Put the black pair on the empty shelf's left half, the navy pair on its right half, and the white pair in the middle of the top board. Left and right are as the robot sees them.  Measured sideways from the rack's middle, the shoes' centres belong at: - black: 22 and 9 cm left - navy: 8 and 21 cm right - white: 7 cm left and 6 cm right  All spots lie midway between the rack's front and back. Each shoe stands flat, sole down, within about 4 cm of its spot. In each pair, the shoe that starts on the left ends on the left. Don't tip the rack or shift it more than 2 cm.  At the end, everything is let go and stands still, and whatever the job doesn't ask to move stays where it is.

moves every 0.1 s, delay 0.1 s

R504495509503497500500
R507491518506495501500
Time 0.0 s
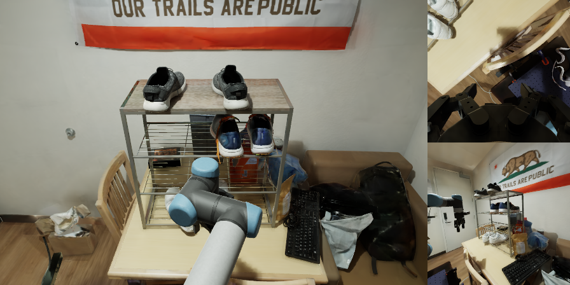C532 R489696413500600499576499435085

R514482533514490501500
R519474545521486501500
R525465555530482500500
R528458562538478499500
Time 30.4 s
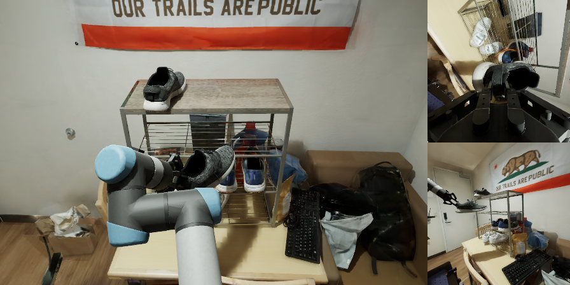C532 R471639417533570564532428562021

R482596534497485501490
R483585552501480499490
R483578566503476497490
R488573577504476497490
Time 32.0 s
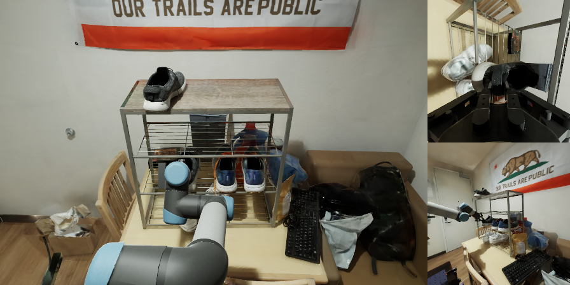C532 R464690487496566575497425566020

R500510512
R499505506501500499532
R499501503501500499532
R499499501501500499532
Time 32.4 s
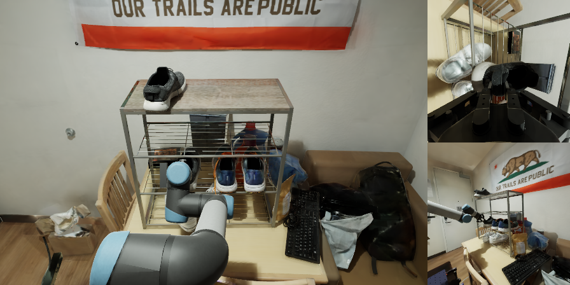C532 R464693491496566575497425566020

R499499500500500500532
R499499500500500500530
R500500500500500500515
hold
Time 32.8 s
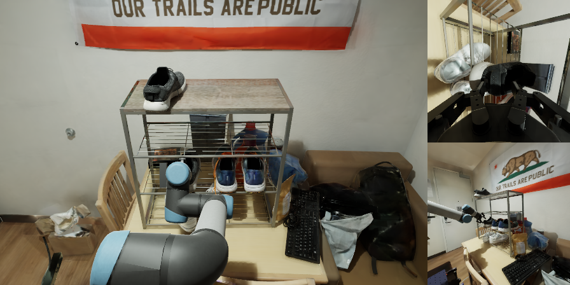C532 R464693492497566575496425565052

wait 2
R501494487
R502487474
R502476454
R501466438
R496446436500501500500
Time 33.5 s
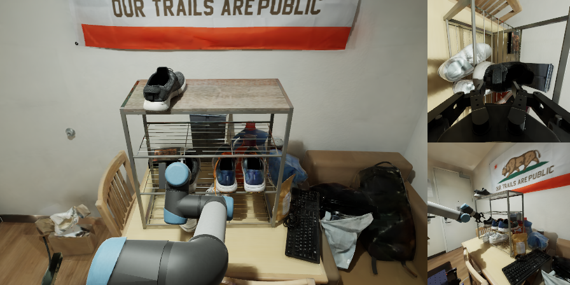C532 R464690487497566575496425566052

R491429438500502500500
R485413448500503500500
R481401457500504501500
R478392465501504501500
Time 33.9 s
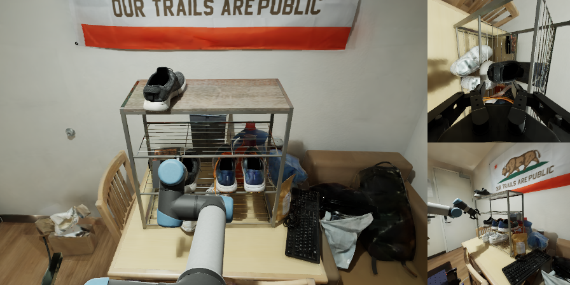C532 R462675473498566575497425566052

R477388470501505501500
R476385473501505500505
R475384475501505500505
R475383478501505500506
